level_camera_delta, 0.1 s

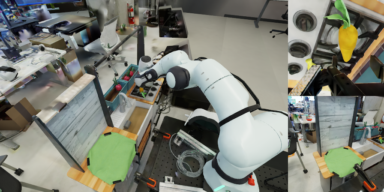R -22 797 979, -10 93 36, -99 -10 -2, 56. Camera 911, 0 69 72, 100 0 0

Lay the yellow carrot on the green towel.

R501501498500500500501
